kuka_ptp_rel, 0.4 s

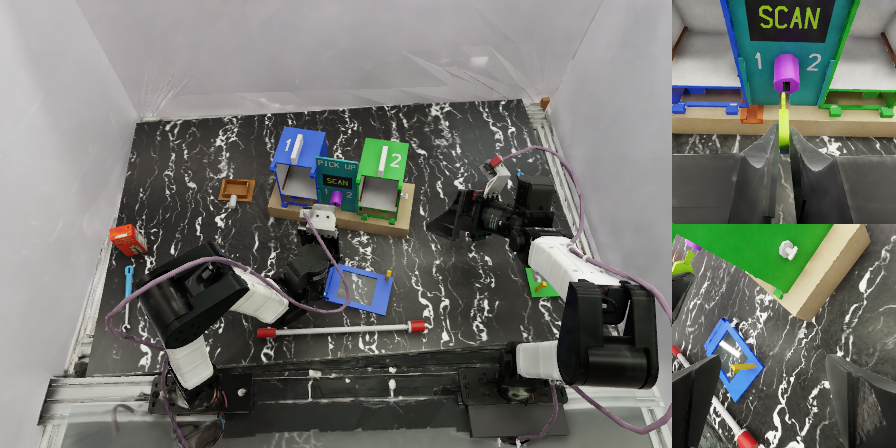R joints -5 76 35 3 -47 10, 312 -199 131, 59 69 -42, 41 -70 -58, 89. L joints -54 101 30 63 -42 -7, 327 43 116, 97 -20 -10, -20 -98 4, 6. Camera -184 18 967, 51 1 -86, -2 -100 -3

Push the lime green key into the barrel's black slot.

R: GRIP(89.4)
L: PTP_REL {A1 0.23, A2 -0.17, A3 -0.09, A4 -0.05, A5 0.28, A6 0.09}
L: GRIP(0.0)
